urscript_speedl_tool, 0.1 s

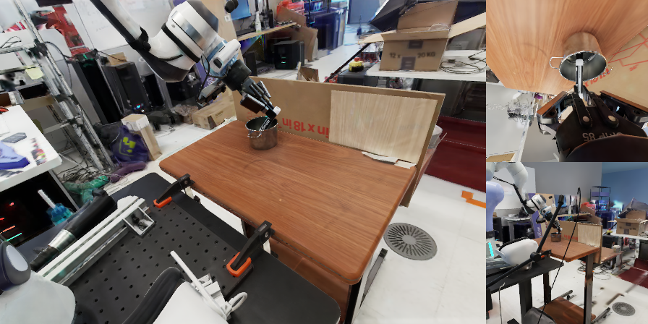R 43 258 626, 61 76 -22, 32 1 95, 15. Camera 359, -8 55 83, 99 14 0

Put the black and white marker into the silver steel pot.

speedl(in_tool([0.000, 0.000, 0.000, 0.02, -0.01, -0.01]), a=5)
rq_move(254)
